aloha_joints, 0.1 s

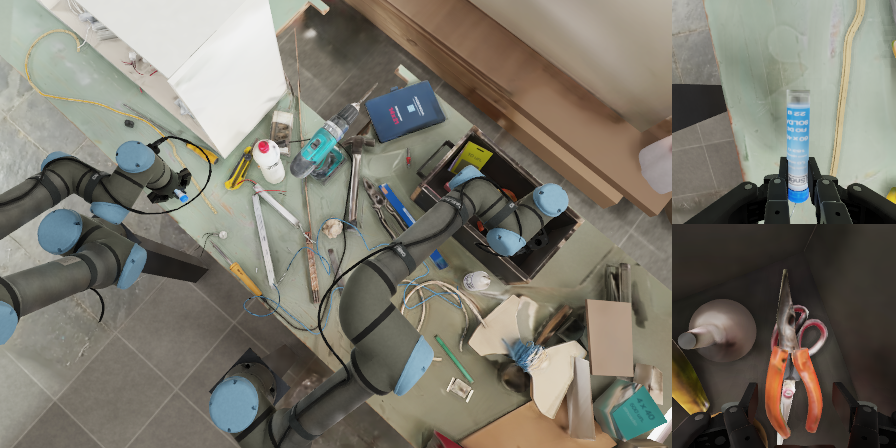R joints -96 -149 -43 -86 90 107, 793 -524 42, -14 0 -99, -91 40 13, 72. L joints -75 -67 -152 -52 89 -67, 262 231 49, 0 -1 -100, 99 -16 0, 20. Camera 324 -338 1374, 13 12 -98, 68 -74 0
[-1.315, -1.175, -2.654, -0.908, 1.551, -1.161, 0.23, -1.674, -2.595, -0.743, -1.494, 1.577, 1.875, 0.82]

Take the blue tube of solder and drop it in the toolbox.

[-1.381, -1.120, -2.572, -1.028, 1.540, -1.220, 0.00, -1.676, -2.563, -0.691, -1.563, 1.581, 1.873, 0.82]
